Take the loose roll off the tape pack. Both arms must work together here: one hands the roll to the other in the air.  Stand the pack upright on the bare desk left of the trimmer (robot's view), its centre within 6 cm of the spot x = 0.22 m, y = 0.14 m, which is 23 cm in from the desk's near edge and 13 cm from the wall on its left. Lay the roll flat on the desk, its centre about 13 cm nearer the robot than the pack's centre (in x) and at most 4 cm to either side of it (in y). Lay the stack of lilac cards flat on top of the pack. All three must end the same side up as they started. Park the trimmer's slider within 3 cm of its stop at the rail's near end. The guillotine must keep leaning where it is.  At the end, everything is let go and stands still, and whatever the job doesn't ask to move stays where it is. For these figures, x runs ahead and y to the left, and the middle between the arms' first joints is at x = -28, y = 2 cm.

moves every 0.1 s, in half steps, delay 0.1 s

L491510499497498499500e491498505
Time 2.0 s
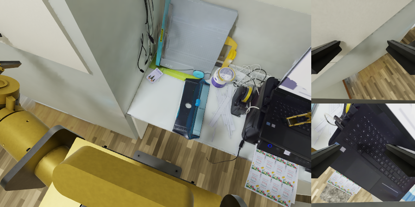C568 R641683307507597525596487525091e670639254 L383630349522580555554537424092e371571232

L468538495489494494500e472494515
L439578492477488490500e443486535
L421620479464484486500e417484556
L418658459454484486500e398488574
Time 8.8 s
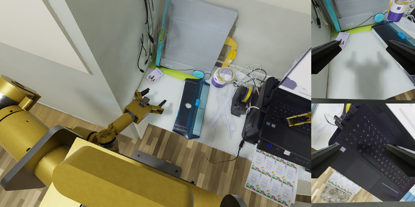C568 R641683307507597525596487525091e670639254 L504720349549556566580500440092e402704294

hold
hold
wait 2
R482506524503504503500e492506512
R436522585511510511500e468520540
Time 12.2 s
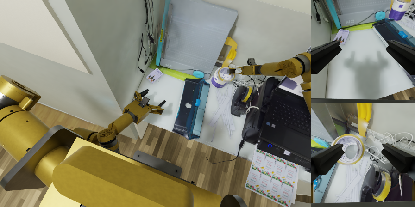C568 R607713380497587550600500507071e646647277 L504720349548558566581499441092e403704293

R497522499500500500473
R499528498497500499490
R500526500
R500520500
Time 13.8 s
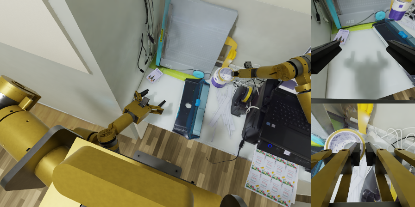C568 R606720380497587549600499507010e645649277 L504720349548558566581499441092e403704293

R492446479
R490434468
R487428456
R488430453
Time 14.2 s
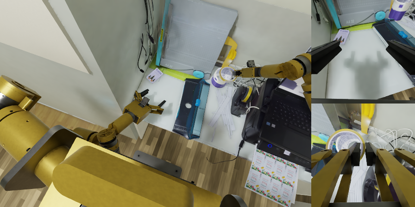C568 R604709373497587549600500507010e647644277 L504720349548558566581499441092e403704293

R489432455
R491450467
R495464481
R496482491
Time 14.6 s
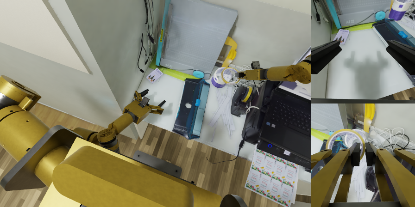C568 R601698365497587549600499507010e650639276 L504720349548558566581499441092e403704293

R499494498
R500500500
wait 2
R483508505500498500491e491506505
R434534513498488501491e464518523
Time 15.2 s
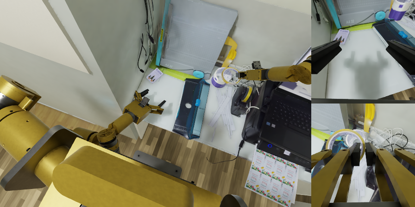C568 R601696364497587549600499507010e649639277 L504720349548558566581499441092e403704293

R368564519496476501491e428536541
R316590514496468500491e393548550
R281600499496462500491e371554548
R269598480496460500491e363552538
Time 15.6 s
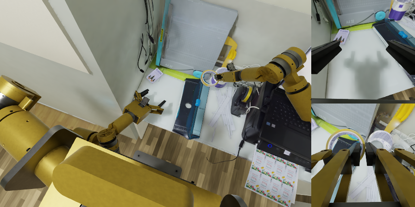C568 R568712369488588547596499528010e631647284 L504720349548558566581499441092e403704293

R282584465497464499491e368544526
R321562460499470498491e389534513
R383536470500480500491e429520504
R451514485500492500491e470508501
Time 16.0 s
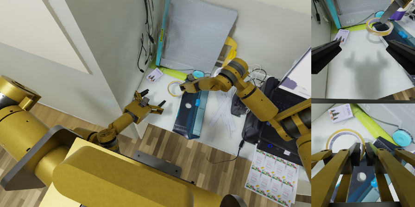C568 R532725363479588543588498547010e611654289 L504720349548558566581499441092e403704293

R490504495
hold
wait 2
L512502519e512498519
L537504563e532492565
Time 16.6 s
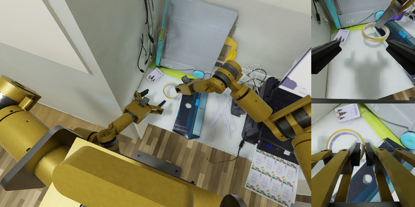C568 R531725362479588543588498548010e609655289 L504721349548558566581499441092e403704295

L555498603e545484600
L544488597e538482586
L518486551e519490542
L503492514
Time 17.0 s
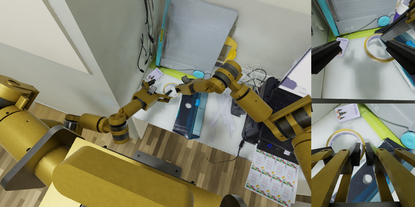C568 R531726362479588543588498548010e609655289 L513721365548558566581500441092e409702308

hold
hold
hold
L506502500500500500460
L511506500500500500460
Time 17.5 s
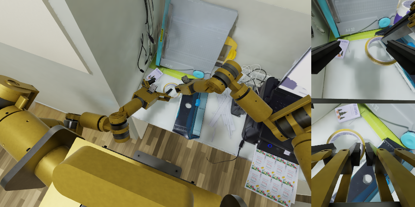C568 R531726362479588543588498548010e609655289 L513721365548558566581500441082e410701309

L513506501500500500460
L511504500500498500470
L508506499500498500487
L506508498e503496518
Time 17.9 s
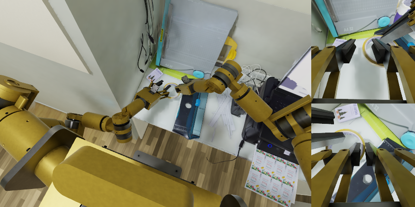C568 R531726362479588543588498548010e609655289 L515723365548558566581500442034e411701309

L503508501e498496522
L502506506
L501506502
L500506500
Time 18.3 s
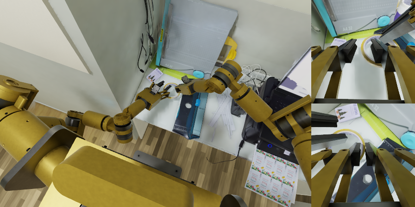C568 R531726362479588543588498548010e609655289 L516724365548558566581500442032e411700312

L500504500
L500504500
L500504500
L500506500e499498513
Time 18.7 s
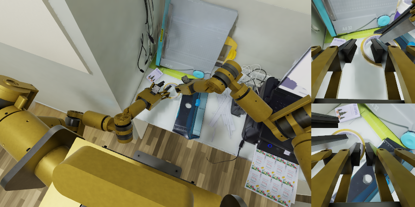C568 R531726362479588543588498548010e609655289 L516724365548558566581500442032e411700312

L500506500e498496516
L500502504
L501504502
L500504500
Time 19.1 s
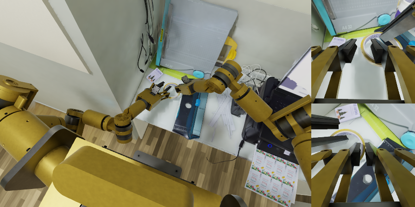C568 R531726362479588543588498548010e609655289 L516726365548558566581500442032e411700313

L500504500
L500506500
L500506500
L498506501
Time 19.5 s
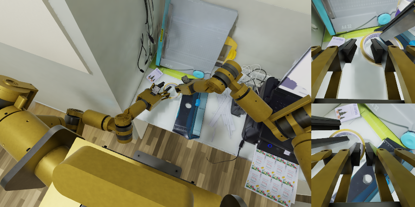C568 R531726362479588543588498548010e609655289 L516727365548558566581500442032e410700314

L498502501500500500469
L500500500500500500469
L500500500500500500481
L500500500500500500488
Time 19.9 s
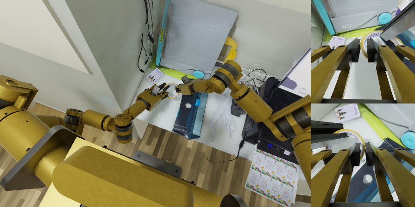C568 R531726362479588543588498547010e609655289 L516727365548558566581500442014e410700314

L500500500500500500488
L500500500500500500488
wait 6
R500500500500500500517
R500500500500500500517
R500500500500500500515
hold
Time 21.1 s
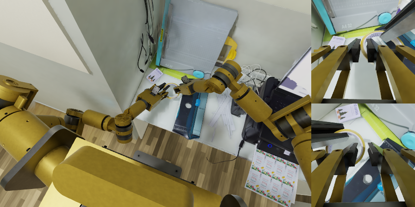C568 R531725362479588543588498548024e608655289 L516727365548558566581500442013e410700314

hold
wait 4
R500490500
R500480500
R509458496
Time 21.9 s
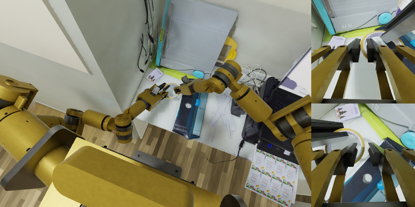C568 R531725362479588542588497548025e610653289 L516727365548558566581500442013e410700314

R519440493
R538430492501500502506
R549426487501500502506
R558428488502502499508
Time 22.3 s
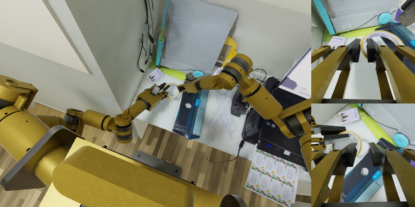C568 R536713359478588541587498549028e614649290 L516727365548558566581500442013e410700314

R556430489502502499505
R542446492502500499505
R529464497
R514482499
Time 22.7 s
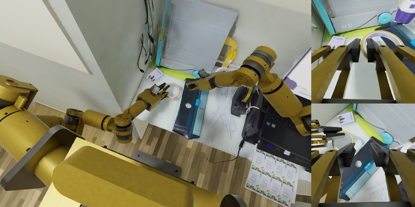C568 R545702356479588542587498548035e622643290 L516727365548558566581500442013e410700314

R504494500
hold
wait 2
L468522484499498503490e477508485
L401558449500490506490e427522451
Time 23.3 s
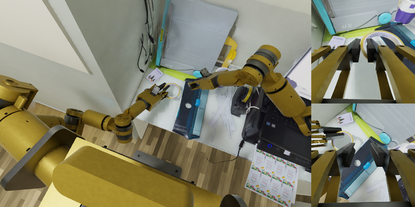C568 R546700356479588542587498548035e623642290 L515728365547558566581500442013e408701312

L351582414501486508490e389526423
L372568415500490506490e401516433
L437536454e451506468
L486512486
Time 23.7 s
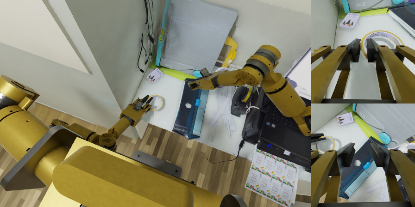C568 R546700356479588542587498549035e623642290 L491740351540559571586504449013e393704302

hold
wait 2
L500506500
L500510500
L498518501
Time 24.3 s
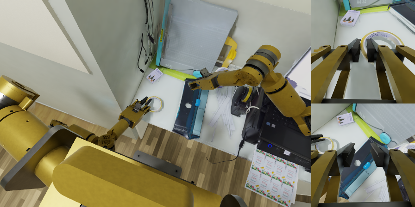C568 R546700356479588542587498548035e623642290 L491740351540559570586503449013e391704301

L498524501
L498520501
L498514501498502501490
L498508501498500501516
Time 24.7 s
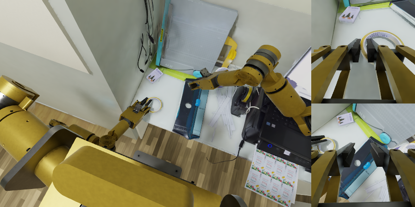C568 R546700356479588542587498548035e623642290 L491744351540559570586503449013e390704301

L498502501501500502516
L500500500500500500515
hold
hold
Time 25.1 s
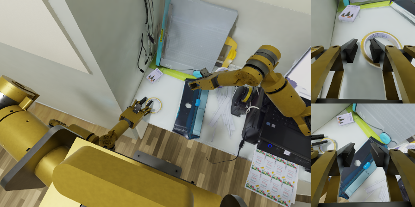C568 R546700356479588542587498548035e623642290 L491744351540559570586503448028e390704302

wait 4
L500490500
L500480500
L509460507503500497500
L517444515505498496500
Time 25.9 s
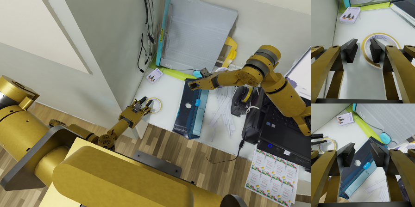C568 R546700356479588542587498548035e623642290 L491741351540559570586503449028e391704302

L525436525507496491473
L534434532508496488473
L526452528507498491484
L521466520506498493500
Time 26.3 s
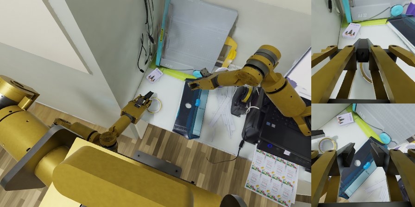C568 R546700356479588542587498548035e623642290 L496730356541553574587501451000e396704303

L510484509
L503494503
hold
hold
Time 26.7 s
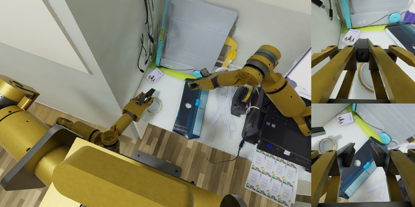C568 R546700356479588542587498548035e623642290 L498727358542551575587500451000e398704304

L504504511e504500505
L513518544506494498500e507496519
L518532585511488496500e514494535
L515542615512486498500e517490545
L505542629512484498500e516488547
